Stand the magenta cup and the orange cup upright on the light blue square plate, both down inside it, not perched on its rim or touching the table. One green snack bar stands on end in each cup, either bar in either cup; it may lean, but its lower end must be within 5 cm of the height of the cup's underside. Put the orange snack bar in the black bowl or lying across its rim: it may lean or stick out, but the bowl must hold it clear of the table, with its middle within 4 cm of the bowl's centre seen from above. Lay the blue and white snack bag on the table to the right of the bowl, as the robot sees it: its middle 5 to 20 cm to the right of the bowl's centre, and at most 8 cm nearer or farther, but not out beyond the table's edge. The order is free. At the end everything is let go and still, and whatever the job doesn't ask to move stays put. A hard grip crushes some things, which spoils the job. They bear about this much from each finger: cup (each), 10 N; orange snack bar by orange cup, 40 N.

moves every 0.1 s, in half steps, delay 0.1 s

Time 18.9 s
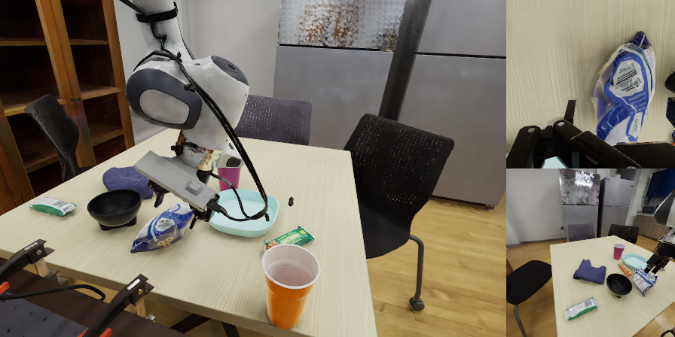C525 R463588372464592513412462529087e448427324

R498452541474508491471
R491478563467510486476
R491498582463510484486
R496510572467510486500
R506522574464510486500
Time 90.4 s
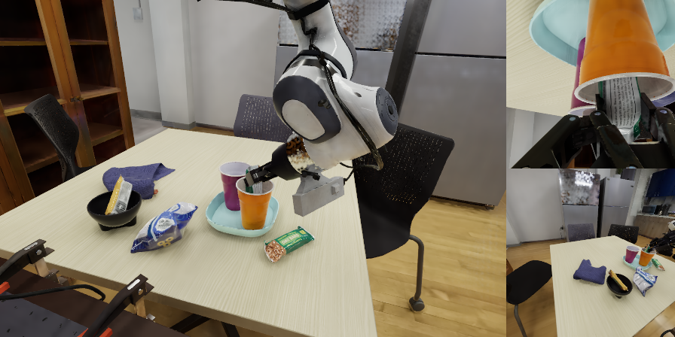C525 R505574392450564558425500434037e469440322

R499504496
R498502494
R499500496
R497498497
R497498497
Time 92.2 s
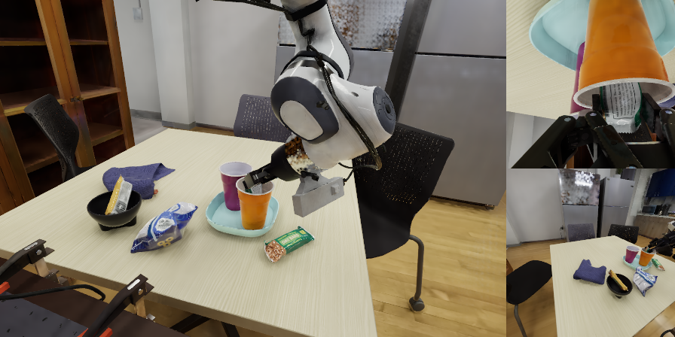C525 R505575392450565557425500434048e470440321

hold
hold
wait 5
R512478487
R523454472
R534436463
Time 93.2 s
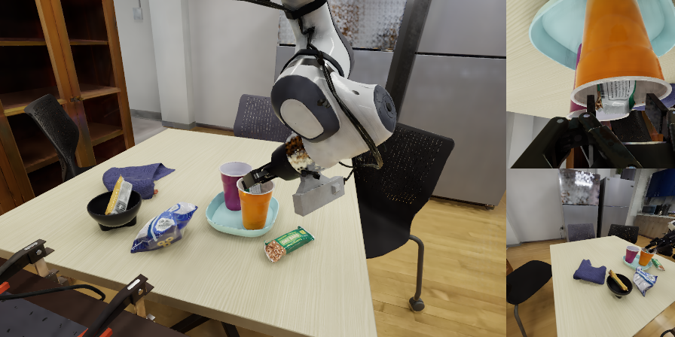C525 R506575391450566556425500434053e469439321

R537424457500504500500
R538434462496510498500
R538450467493516495500
R541478478485524492513
R547502484478532487513
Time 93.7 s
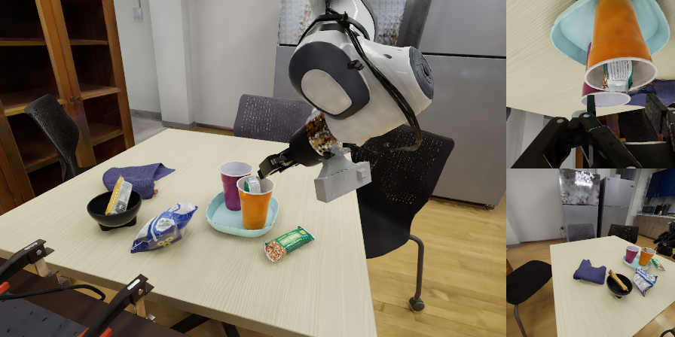C525 R515564384456569557421501439055e467433316

R549518490474538485509
R551524495473540484500
R551526498471542485500
R551524498471544488500
R548524498471544488500
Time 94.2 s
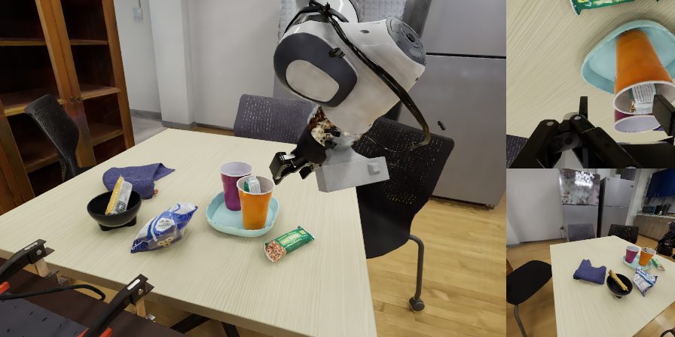C525 R526568382476582552409500459066e463431317

R546526498470544489500
R540528497469544492500
R534534497466542495500
R529536497465542496500
R526538499465542496500
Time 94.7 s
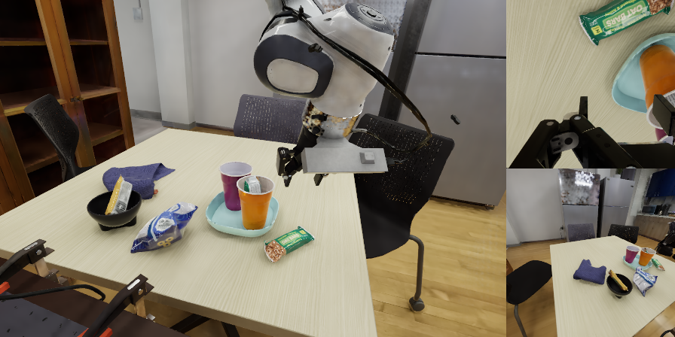C525 R532570380494592539401499486066e458432322

R523536502463542497500
R522536505463542497500
R525534508462542498500
R525534508463542500500e472560566
R525536508464542504500e478566564
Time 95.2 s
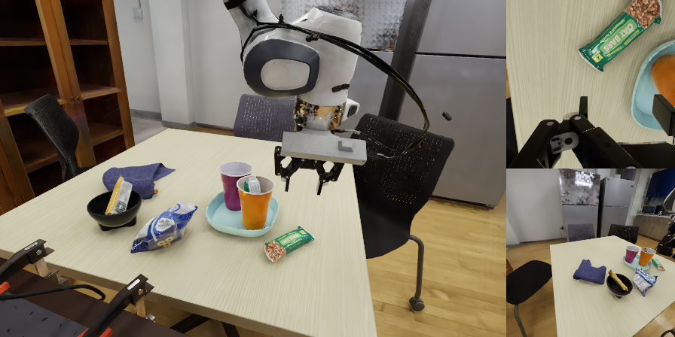C525 R533574379501598518401498515066e451436331

R521536506464540507500
R522534505464540510500
R521532506464540510500
R521532509464540513500
R518532508465540514500
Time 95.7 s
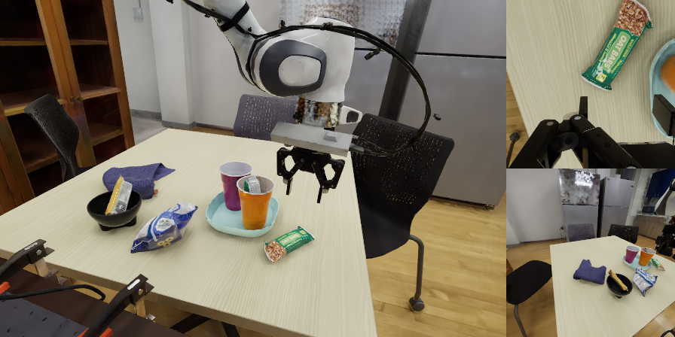C525 R534578378497600498409498542066e449445339

R518532508466540516500
R518534508465540517500
R518528508474526512500
R518530508475526514500
R512530508475528516500
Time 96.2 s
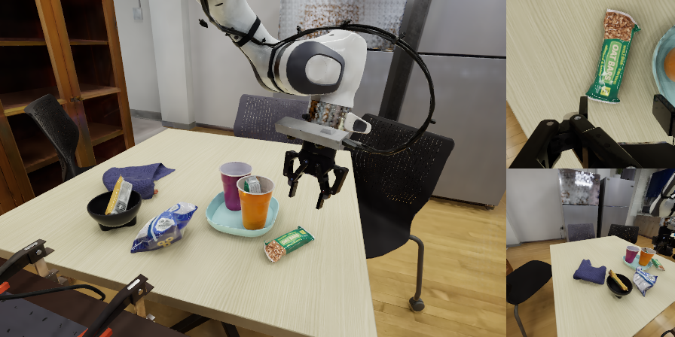C525 R535582378484597484423498563066e453456343

R508524509479522515500
R511526509479524518500
R506528510477528522500
R503526513482522518500
R502526514488510510500
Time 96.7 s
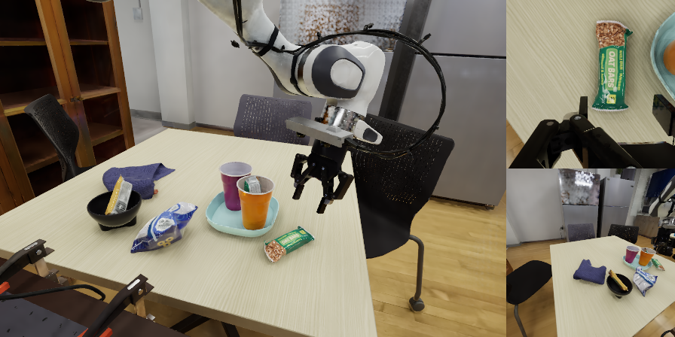C525 R537583377471593477437499577066e461466343

R497524515492502507500
R489518518494498505500
R484514519497498505500
R486514515497498505500
R490512513
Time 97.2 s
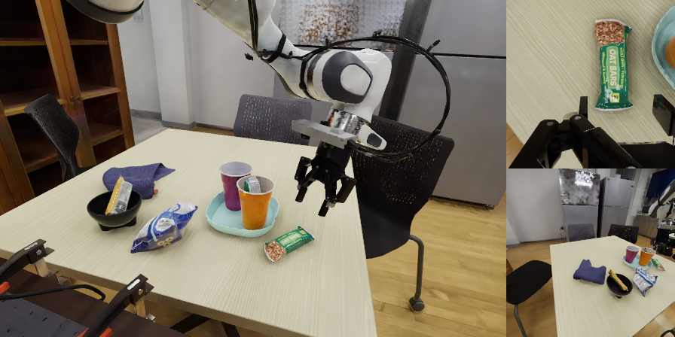C525 R537585378468591475439500580066e465471342

R495508510
R500504506
R501500504
hold
hold
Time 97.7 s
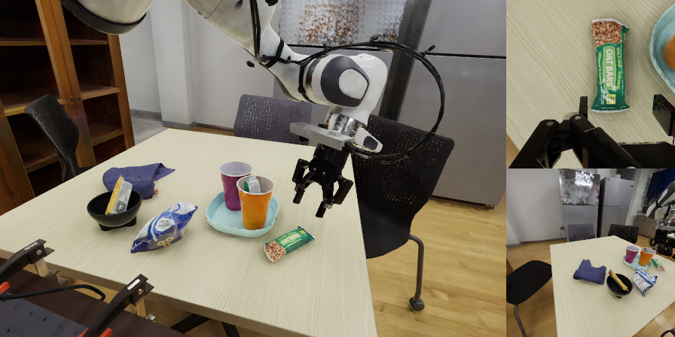C525 R537587379467591473438501579066e466474342

hold
R496498501
R496500501
hold
hold
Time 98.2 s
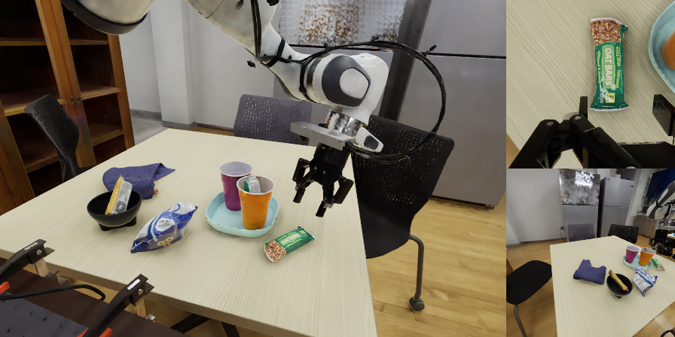C525 R537587379467591474439500579066e466475342

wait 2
R495526494
R492556491500502500500
R492580488
R498594489
R505590490
R509580495
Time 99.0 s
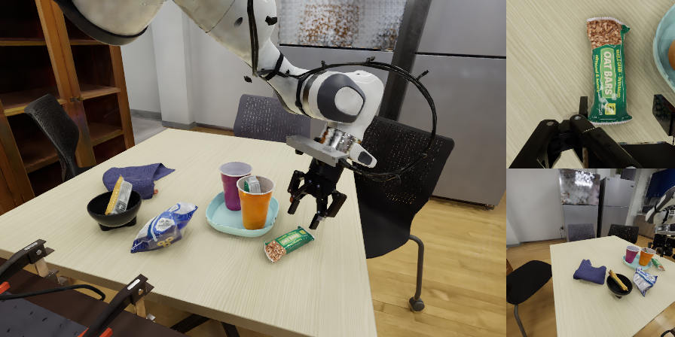C525 R534596378464590474440499580066e466478342

R514560501
R516544507503500495500
R518532508503500495500
R518528508503500495500
R518522508502500493460
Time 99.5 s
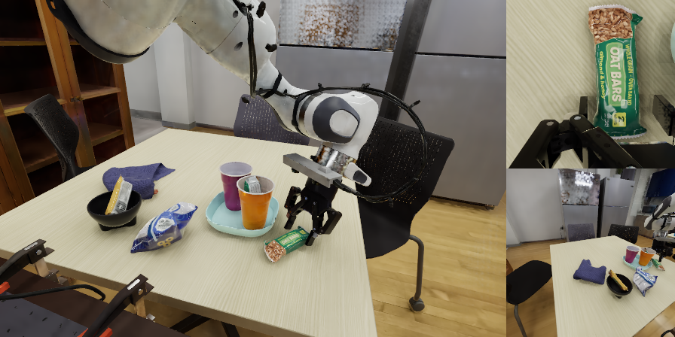C525 R533605376464590474440499580066e467484342

R518518508500498494460
R516514507500498494460
R516512507500498494460
R514512504502498496460
R514514504502500496460
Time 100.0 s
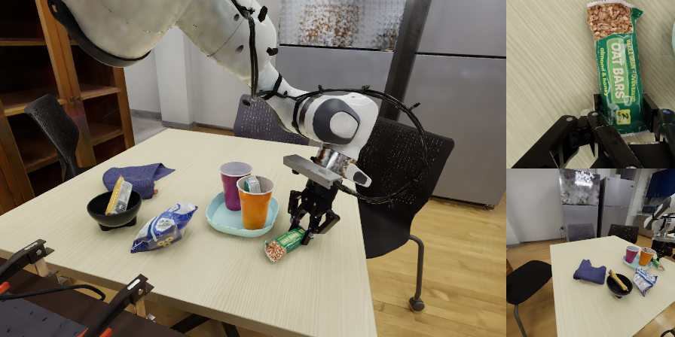C525 R533606377464590474440499580041e468485342

R513514502502500496460
R513514502502500496460
R510514502
R508514501
R506512500
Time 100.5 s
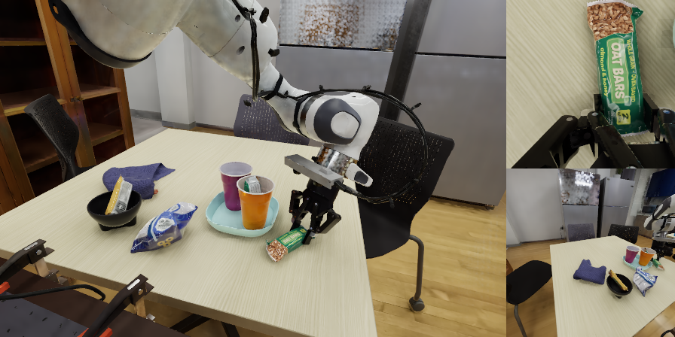C525 R534606377465590475441499580041e468485342

R504512499
R504486499
R504458499
R503430497
R499404496
R492380494
R483368486
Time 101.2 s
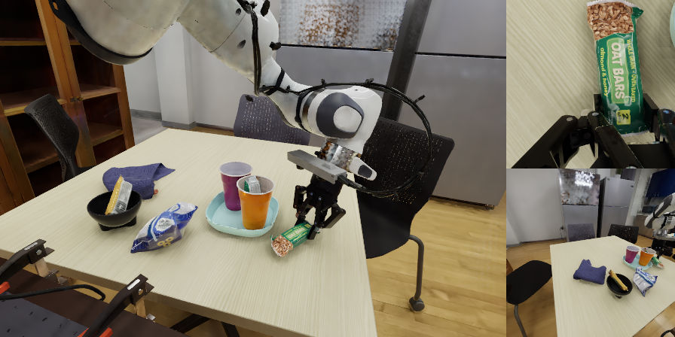C525 R538602379468592477441500580041e468483342

R472392479495498507490
R465420475494498508490
R462446472492498509490
R463460469492498509490e484452500
R466462469492498509490e487456500
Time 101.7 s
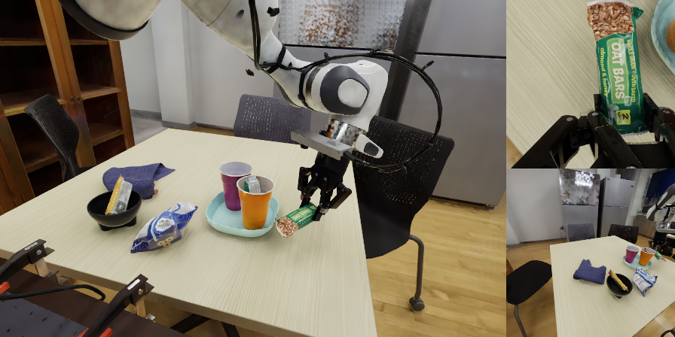C525 R539591381469592478441500581041e466476342

R468462475495498510490
R469462482497500508490
R476472484498500507490
R483486486
R491500487
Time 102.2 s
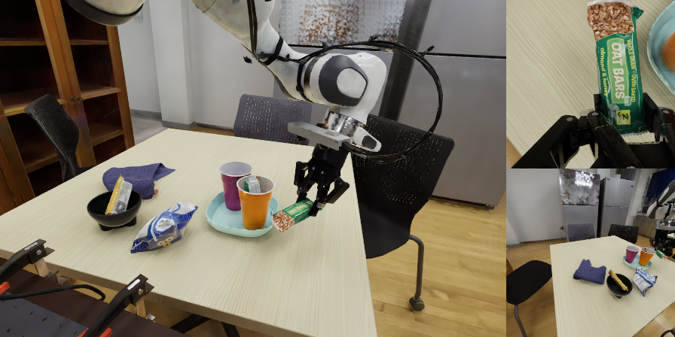C525 R536586379467591475440500580041e465472342

R499508490
R503508495
R506506500
R510504505
R510504505
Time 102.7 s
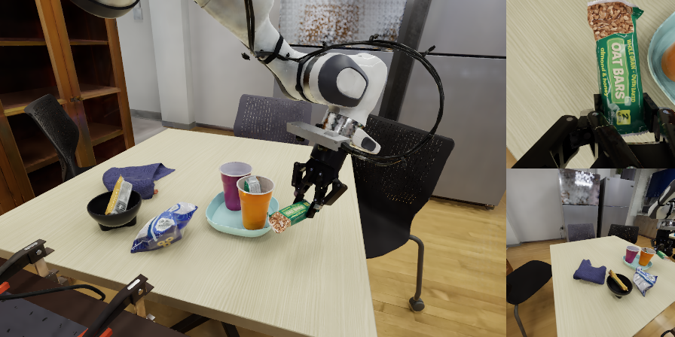C525 R534586377465590474440500580041e464470342

R510504505
R510504505
R510504505
R510504505
R508504503
R507504502
R504506502
R503506500
R501506502
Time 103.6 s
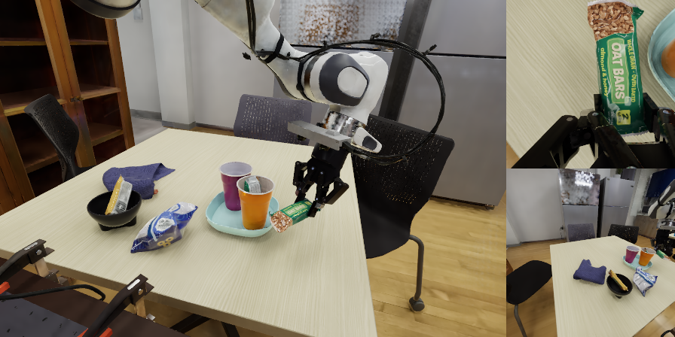C525 R535586377466591475440500580041e465470342

R500504500
hold
hold
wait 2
R501462502508510488490
R501424502516520476490
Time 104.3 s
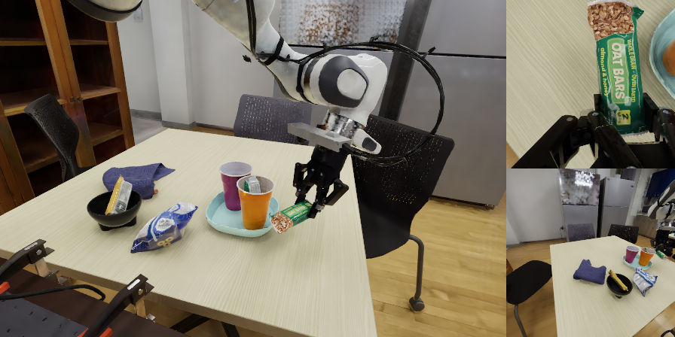C525 R536587377467591475439500580041e464469342

R493388498522528468490
R475360495525534468490
R460352490527536467490
R452356484527538467490
R448364479525538465490
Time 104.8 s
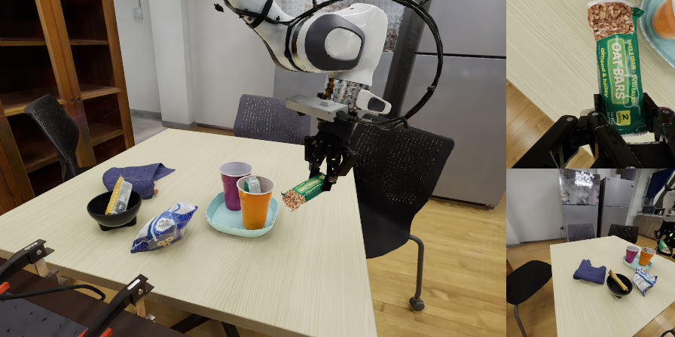C525 R542568381488599489451504587041e453452341

R448370476525538465490e390350423
R446382480523536465490e396368418
R445388482521536466490
R437404488517534464490
R432416498516534463490
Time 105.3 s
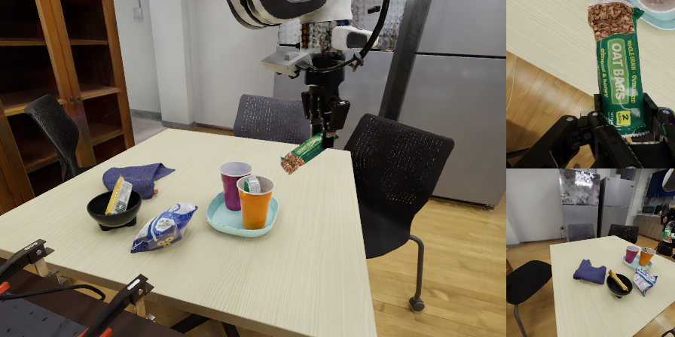C525 R541544382515599501472503596041e433432333

R421436510514532461490
R418452518512532461490
R417470523509532461490
R424480528505532459490
R451486516501526465490
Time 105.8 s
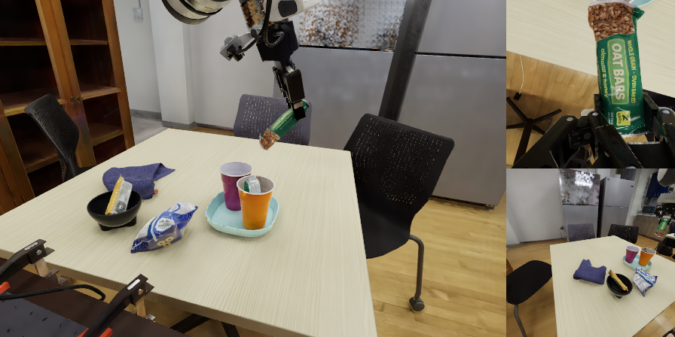C525 R526533390539592504490500600041e412427328

R459486517499526462490
R463484521499526459490
R466482521499524462490
R458486528496526459490
R453490535495528457490
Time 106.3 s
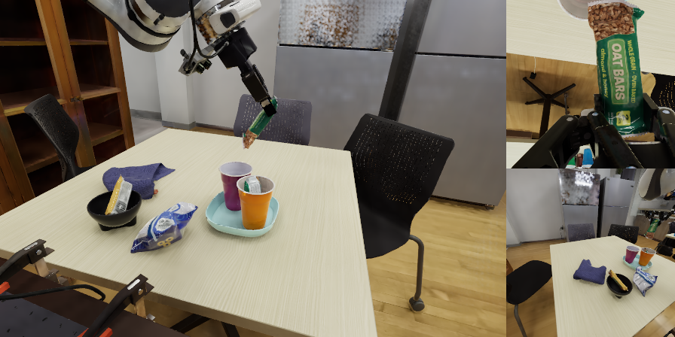C525 R514534398556582498504500600041e391440333

R462488530494526463490
R465498533493526461490
R469504529493526461490
R472506529494524463490
R477510525494522468490
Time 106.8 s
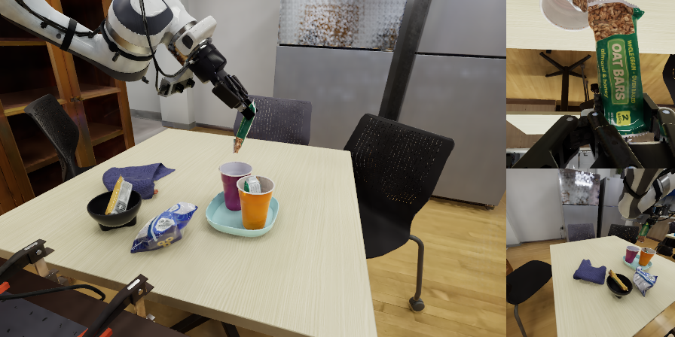C525 R505538405571569486518501598041e375461336

R480510520495518473490e478586508
R485506516497516479490
R485502513497514484490
R486498512498512489490
R488496510498510491490
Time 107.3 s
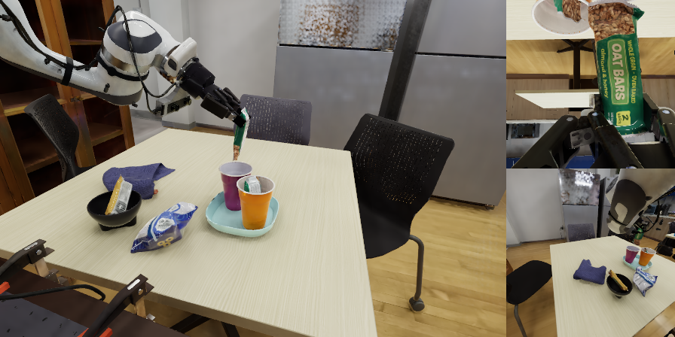C525 R501543408579556478526501596041e371477337

R488496508499510493490
R488496508500510494490
R488498508500510494490e508496506
R491494505500508494490e511486507
R493492504502508499490
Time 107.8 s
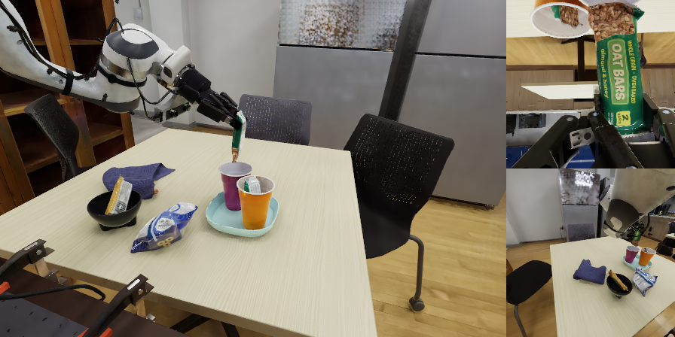C525 R499545410582551474529501596041e371482338

R494488500501506502490
R493486498501506504490
R492486497501506504490
R492486497502506506490
R492486499502506506490
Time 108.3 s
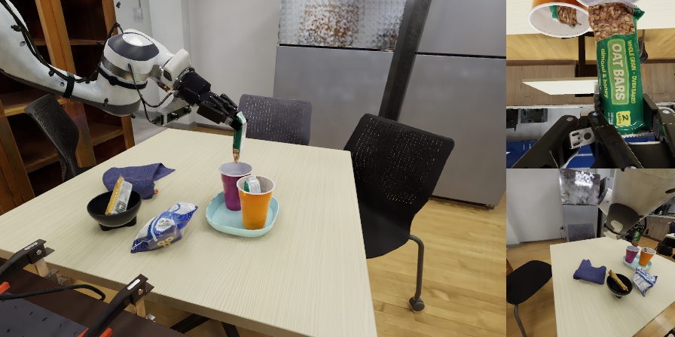C525 R499546410583549473530501595041e371482339

R494486500502504506490
R494490500
R499496498
hold
hold
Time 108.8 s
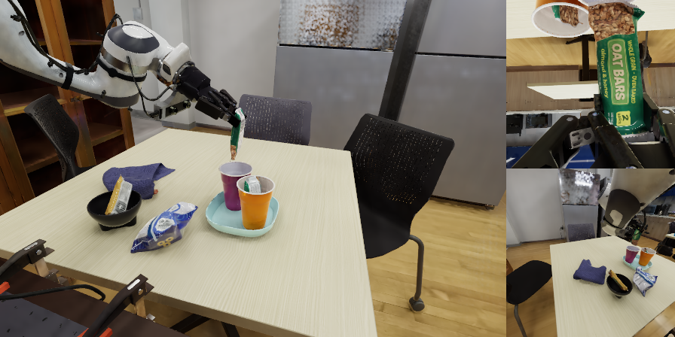C525 R498544411581552472533500595040e372479339

R500504497
R500504497
R500504497
R500504497
hold
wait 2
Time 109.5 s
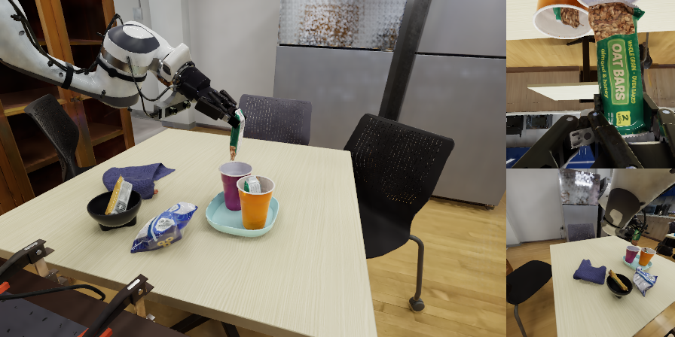C525 R498544410580553472533500595040e372478339

hold
hold
hold
hold
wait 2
R498496501
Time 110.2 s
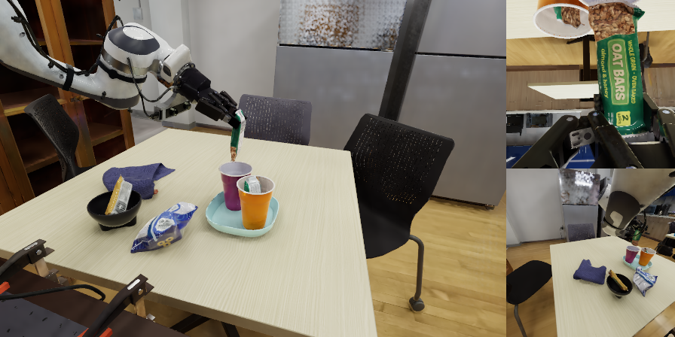C525 R498545410581552472533501595040e372479339

R500496503
R501526502
R501556502
R501556502
R504574505
R506588510e521524519
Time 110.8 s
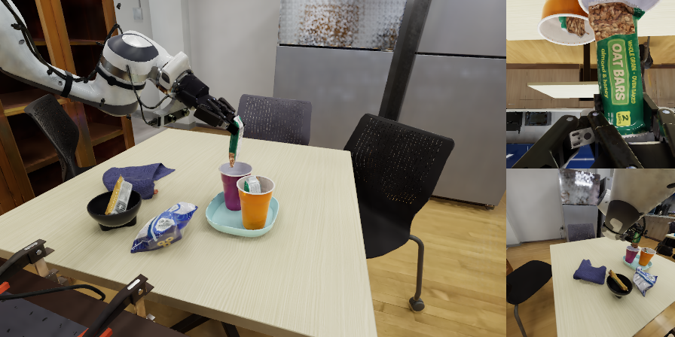C525 R498549409581551471532503595040e372481339

R508572512507502499490e524510519
R507574515507502499490
R507566518506502500490
R506566519506500500490
R507550518
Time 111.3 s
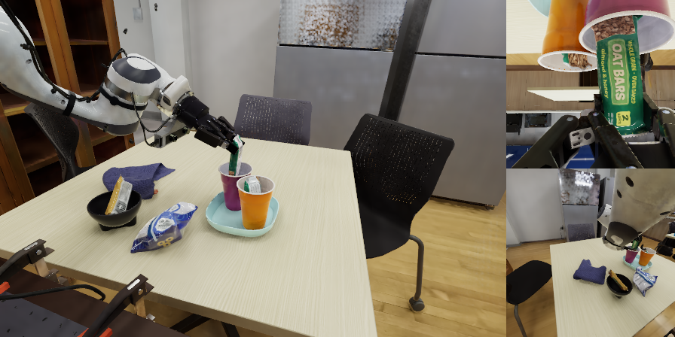C525 R497562408581551471532503595040e373485340

R509546516e531498521
R507542515e531492521
R506542516507502502490
R503540516507504505490
R502534514507504505490
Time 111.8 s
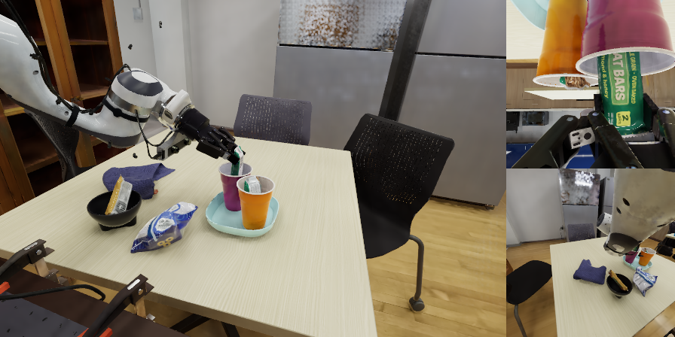C525 R498568409583549472531502595040e375487342

R502532514507504505490
R502532511505504503490e530484519
R502534511505502503490e530484519
R502530511507502505490
R499522511507504508490
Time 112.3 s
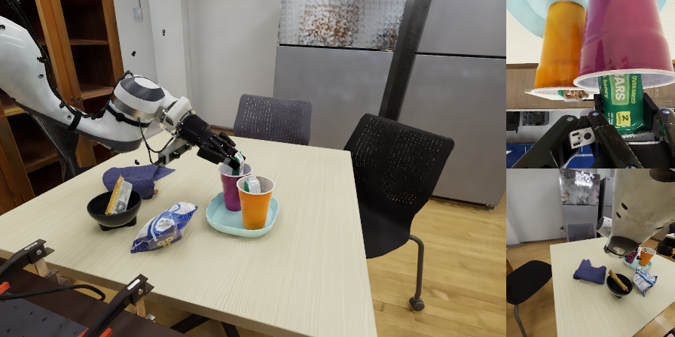C525 R499572409583548472531502595040e377488343

R499514511507504508490
R496512511507504508490
R496512511507504508490
R497512508505504506490
R498512507505504506490
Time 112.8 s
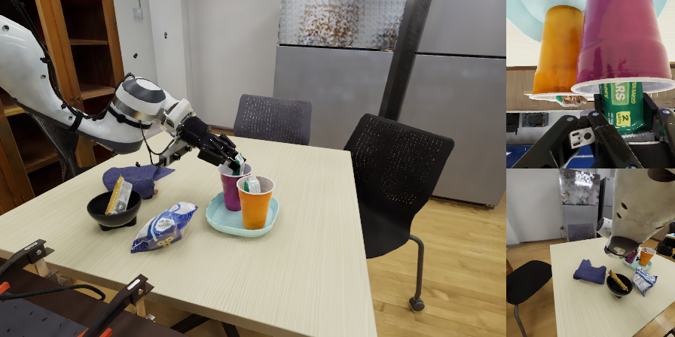C525 R499573410583549473531501595040e378487344

R500508506504502505490
R500504503
hold
hold
R497502497
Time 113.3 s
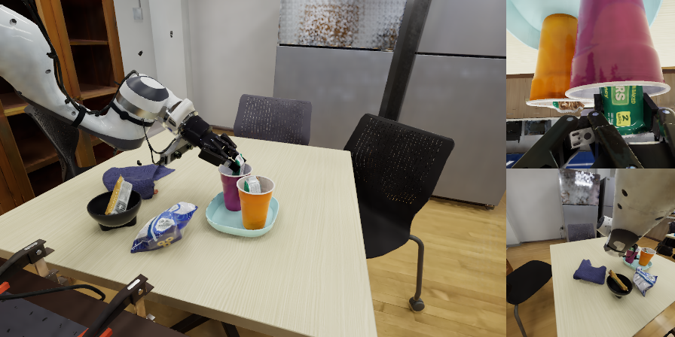C525 R499574411581552473532500595040e380485345

hold
hold
hold
hold
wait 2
R502498499499500498515
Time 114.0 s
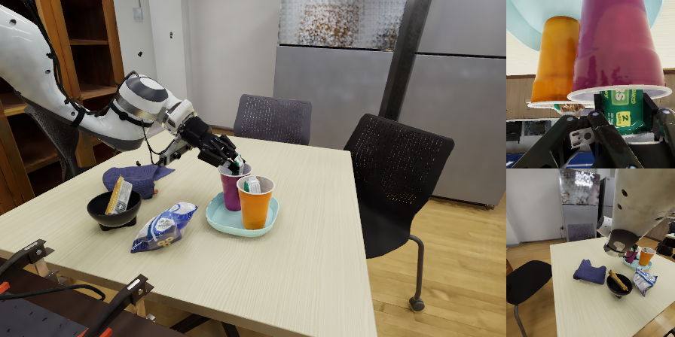C525 R498575411581552473532500595040e380485345

R503498497499500498515
R503498497499500498515
R503498497499500498508
R503498497
R503496497
